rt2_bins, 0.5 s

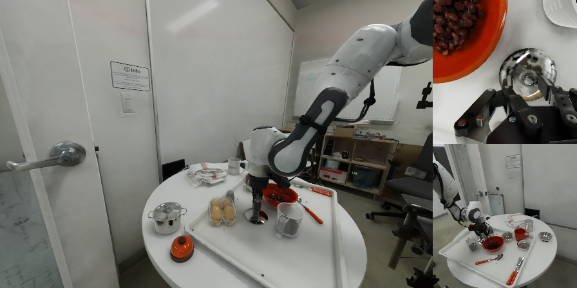R 626 99 26, -1 0 -100, -46 89 0, 41. Camera 414 609 436, 62 -74 -24, -76 -65 2

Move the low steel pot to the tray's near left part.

0 150 94 174 128 128 113 149
